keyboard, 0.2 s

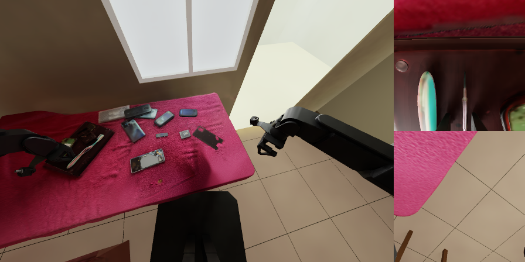R 297 451 216, 0 100 0, 61 0 79, 99. L -566 524 179, 1 100 -2, -94 2 33, 16. Base. Camera 563, 1 85 53, 100 -1 0

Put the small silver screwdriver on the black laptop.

L> a1 r6 s10 k2 j1 z2
